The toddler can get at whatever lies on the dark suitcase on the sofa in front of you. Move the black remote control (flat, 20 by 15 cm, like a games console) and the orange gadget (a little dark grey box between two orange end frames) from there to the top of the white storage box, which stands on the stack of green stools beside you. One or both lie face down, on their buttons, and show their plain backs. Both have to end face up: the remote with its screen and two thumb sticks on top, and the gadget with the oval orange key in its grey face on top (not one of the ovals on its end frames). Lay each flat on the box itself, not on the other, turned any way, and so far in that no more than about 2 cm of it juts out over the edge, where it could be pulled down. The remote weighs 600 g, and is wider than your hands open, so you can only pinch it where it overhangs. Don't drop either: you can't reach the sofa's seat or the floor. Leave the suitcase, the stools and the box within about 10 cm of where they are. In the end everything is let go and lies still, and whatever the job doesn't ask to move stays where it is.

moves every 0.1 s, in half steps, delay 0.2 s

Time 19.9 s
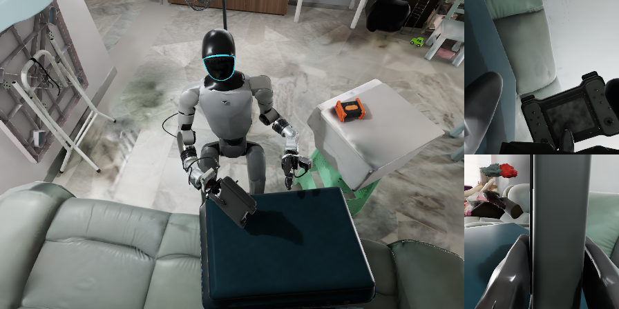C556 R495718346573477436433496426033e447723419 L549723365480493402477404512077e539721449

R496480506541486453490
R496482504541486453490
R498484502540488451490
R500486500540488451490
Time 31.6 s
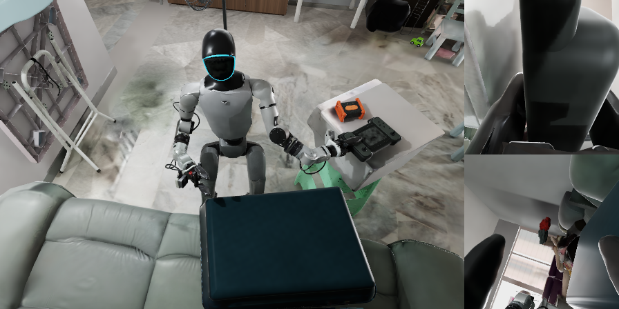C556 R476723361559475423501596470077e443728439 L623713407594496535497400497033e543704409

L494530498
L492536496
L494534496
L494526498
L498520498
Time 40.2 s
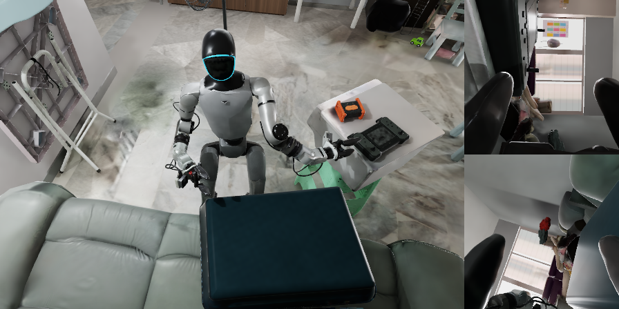C556 R476723361559475423501596470077e443728439 L620712402595497530498400499060e538692399

hold
hold
hold
hold
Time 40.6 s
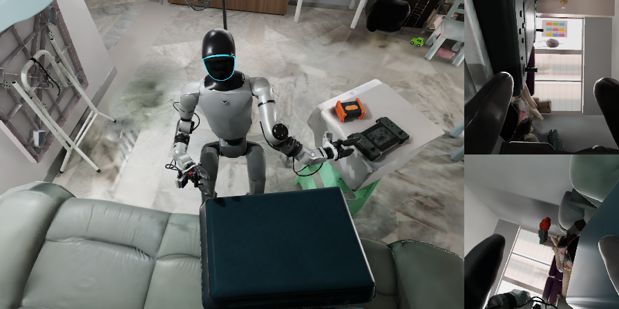C556 R476723361559475423501596470077e443728439 L620711402595497530497400498060e538692399

hold
hold
hold
hold
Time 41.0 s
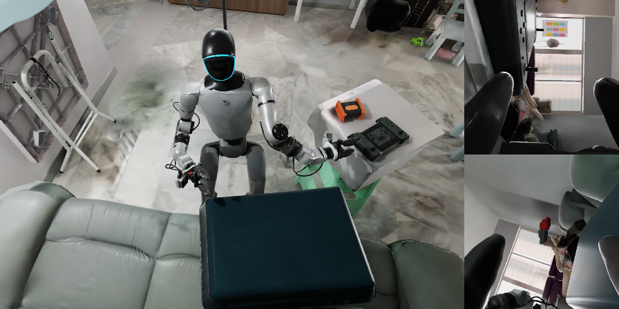C556 R476723361559475423501596470077e443728439 L620712402595497530497400498060e538692399

hold
hold
hold
hold
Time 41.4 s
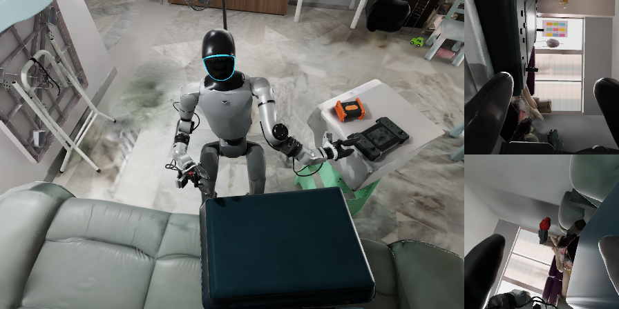C556 R476723361559475423501596470077e443728439 L620712402595497530497400498060e538693399

done
